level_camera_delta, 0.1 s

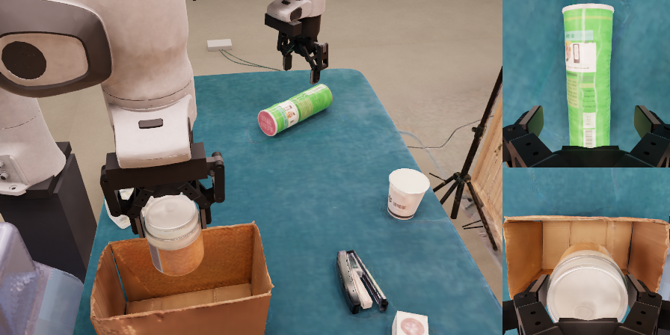R -102 413 399, 0 100 1, -98 0 -18, 67. L 116 528 1006, 0 100 0, -64 0 77, 85. Camera 660, 0 63 77, 100 1 0

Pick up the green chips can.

R499514497500500500460 L501513499500500500501
